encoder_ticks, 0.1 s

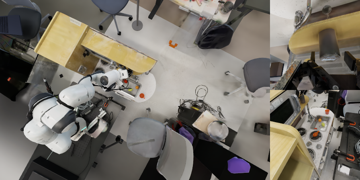R joints -8 34 -5 -119 4 195 0, 713 -174 306, 63 -18 -76, 27 96 0, 64. Camera 492 -351 1275, 7 4 -100, 49 -87 0
1952,2432,1996,689,2098,4267,2050,64

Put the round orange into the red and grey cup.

1957,2414,1993,660,2100,4280,2050,64
